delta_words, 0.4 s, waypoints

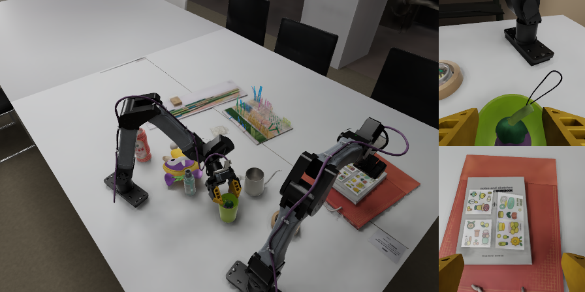R 505 760 719, 52 75 40, 60 0 -80, 83. L 34 847 634, 41 34 -84, -90 -1 -44, 52. Camera 956, 0 69 73, 100 0 0

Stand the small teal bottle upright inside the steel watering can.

R right 0 close 1 L left 28 up 65 away 33 tipaway 4 ccw 2 tipright 1 close 1
